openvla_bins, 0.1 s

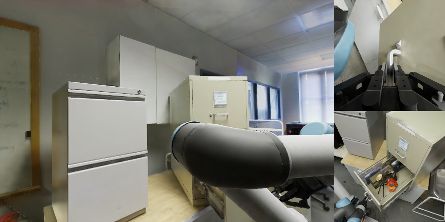R 394 319 592, -59 69 42, -13 -59 79, 12. Camera 539, -2 -100 3

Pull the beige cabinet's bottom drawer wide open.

128 128 128 128 128 128 1
